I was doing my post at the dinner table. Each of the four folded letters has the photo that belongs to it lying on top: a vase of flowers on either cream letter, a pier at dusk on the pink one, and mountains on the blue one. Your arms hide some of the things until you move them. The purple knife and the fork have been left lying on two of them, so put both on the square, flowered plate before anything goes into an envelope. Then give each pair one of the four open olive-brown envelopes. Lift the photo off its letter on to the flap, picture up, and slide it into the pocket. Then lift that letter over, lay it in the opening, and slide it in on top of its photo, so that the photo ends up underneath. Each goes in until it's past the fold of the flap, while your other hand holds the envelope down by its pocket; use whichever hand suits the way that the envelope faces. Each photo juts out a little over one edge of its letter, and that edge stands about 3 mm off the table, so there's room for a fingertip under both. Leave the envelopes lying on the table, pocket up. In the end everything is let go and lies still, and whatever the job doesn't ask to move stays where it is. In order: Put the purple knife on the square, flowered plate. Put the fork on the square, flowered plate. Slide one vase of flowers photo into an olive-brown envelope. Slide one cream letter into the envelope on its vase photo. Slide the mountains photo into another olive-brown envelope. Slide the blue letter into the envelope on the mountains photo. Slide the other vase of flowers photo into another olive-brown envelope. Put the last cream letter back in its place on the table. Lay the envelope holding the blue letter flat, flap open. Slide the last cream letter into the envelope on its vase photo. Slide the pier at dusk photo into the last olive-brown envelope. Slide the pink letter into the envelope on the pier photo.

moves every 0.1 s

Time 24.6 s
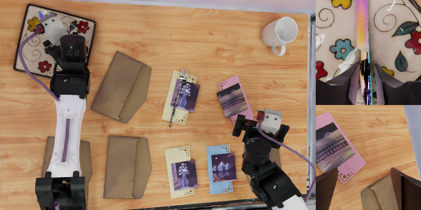C600 R614679232545551573587455479086 L462706287463572559584499554026

L496496503
L495495504502498502500
L495496504502498502500
L495495504
L496481502503499501500
L496466501505499501500
L501449502503500501500
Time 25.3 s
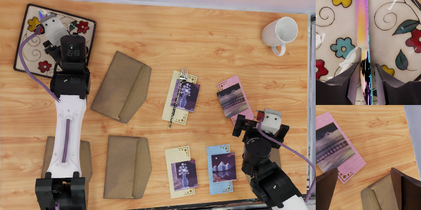C600 R614679232545551573587455479086 L462705286463573558584500554026

L506433504502501501500
L533431506507508502500
L558441504511514502500
L580472490509520502505
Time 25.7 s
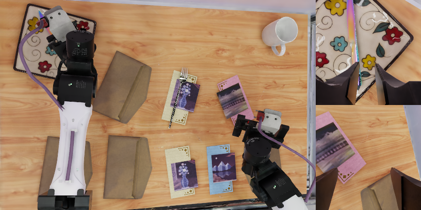C600 R614679232545551573587455479086 L473689286468570563588498547027

L590485488510523502505
L589488491513523502506
L586485494515523501500
L584480497517522500505
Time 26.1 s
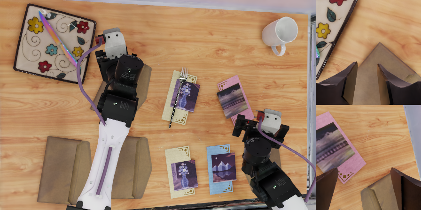C600 R614679232545551573587455479086 L502693277483569570597500524033

L586477497517523499500
L587477496517523498505
L589479495516523498500
L589480494516523498500
